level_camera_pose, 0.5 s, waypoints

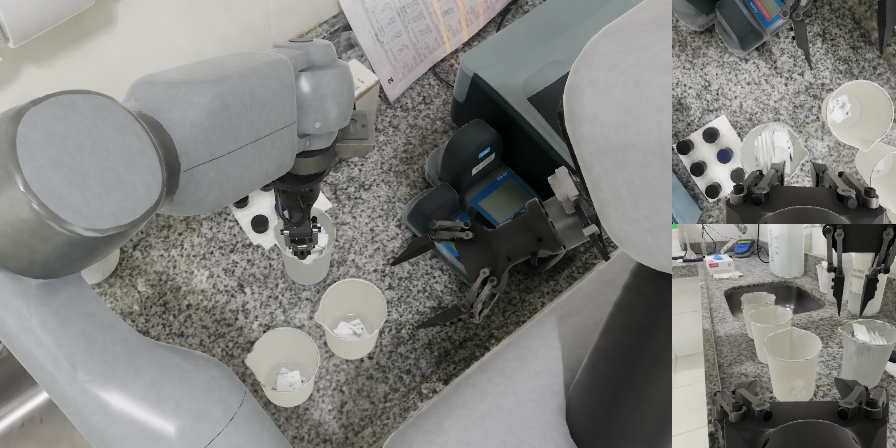R 87 931 420, -85 44 -28, -30 1 95, 89. L -41 893 468, -1 100 0, 8 0 -100, 29. Camera 1016, 0 87 49, 100 0 0
R522733355415544472470501595089 L490723367499600500508500400029

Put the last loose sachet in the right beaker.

L490724372500600500506500400029
